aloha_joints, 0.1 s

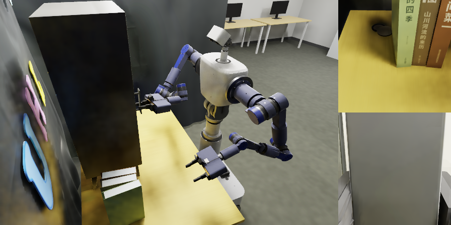R joints -49 109 27 -94 -52 70 57, 544 107 496, 97 20 16, 20 -98 0, 31. L joints 113 90 -75 -138 21 47 -14, 379 428 272, 94 -1 -34, -1 -100 1, 82. Camera 707 1007 1071, -28 -78 -56, -94 34 0
[1.978, 1.574, -1.302, -2.415, 0.360, 0.818, -0.238, 1.00, -0.852, 1.907, 0.464, -1.640, -0.911, 1.214, 0.992, 0.37]

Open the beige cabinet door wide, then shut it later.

[1.978, 1.574, -1.302, -2.415, 0.360, 0.818, -0.238, 1.00, -0.853, 1.913, 0.462, -1.633, -0.919, 1.221, 0.993, 0.00]
